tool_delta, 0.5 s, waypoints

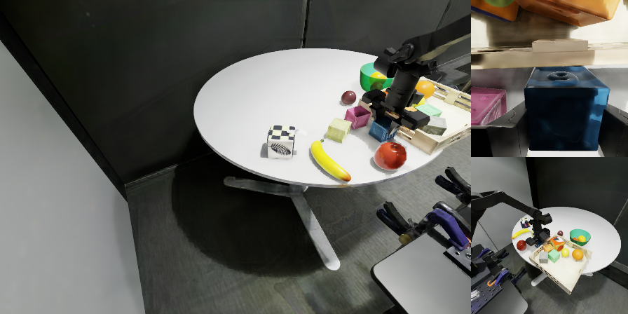R 428 493 583, -1 100 0, 38 0 -92, 41. Camera 527, -7 70 71, 99 10 0

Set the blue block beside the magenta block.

R499500480500500498459
